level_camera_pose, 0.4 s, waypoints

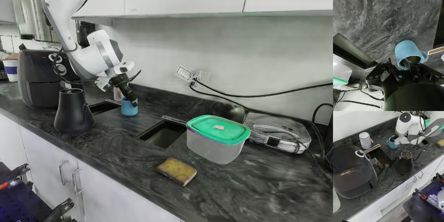R -149 263 787, 39 89 24, -53 0 85, 49. Camera 336, 3 35 94, 100 -8 0
R463566447539589524447500585049

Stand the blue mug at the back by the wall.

R463566447538589524446500584008
